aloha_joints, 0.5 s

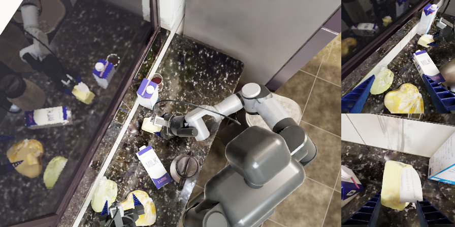R joints -65 -26 71 -96 -27 56 -38, 431 110 57, 52 47 -71, 67 -74 0, 62. L joints 66 50 70 -131 124 52 137, 240 419 285, 75 -29 -59, -39 -92 -4, 103. Camera 159 244 1541, 18 -15 -97, -61 -79 1
[1.151, 0.870, 1.220, -2.279, 2.173, 0.910, 2.397, 1.00, -1.141, -0.456, 1.247, -1.683, -0.471, 0.984, -0.666, 0.60]

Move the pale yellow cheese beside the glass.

[1.151, 0.870, 1.220, -2.279, 2.173, 0.910, 2.397, 1.00, -1.054, -0.630, 1.239, -1.863, -0.419, 0.994, -0.623, 0.22]
